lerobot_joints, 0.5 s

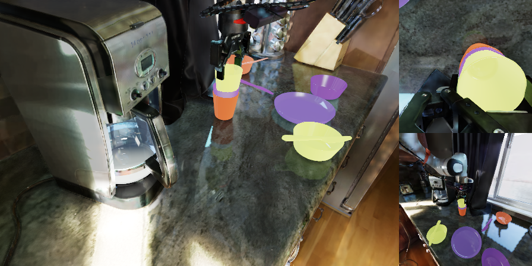R joints 0 16 -1 -104 0 121 -1, 630 -4 144, -1 -1 -100, 0 100 -1, 77. Camera 267 532 428, 52 -60 -61, -75 -67 1
{"j1.pos": 0.2, "j2.pos": 16.0, "j3.pos": -0.6, "j4.pos": -104.0, "j5.pos": -0.3, "j6.pos": 121.1, "j7.pos": -0.9, "grip.pos": 87}

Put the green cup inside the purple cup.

{"j1.pos": 0.2, "j2.pos": 18.4, "j3.pos": -0.6, "j4.pos": -105.1, "j5.pos": -0.3, "j6.pos": 124.5, "j7.pos": -0.8, "grip.pos": 42}
